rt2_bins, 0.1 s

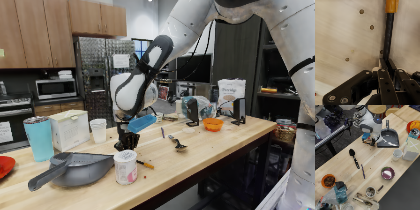R 523 238 13, -5 -2 -100, -32 95 0, 9. Camera -27 520 385, 76 -60 -24, -63 -78 -2

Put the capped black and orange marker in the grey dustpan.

0 128 128 145 128 128 128 255
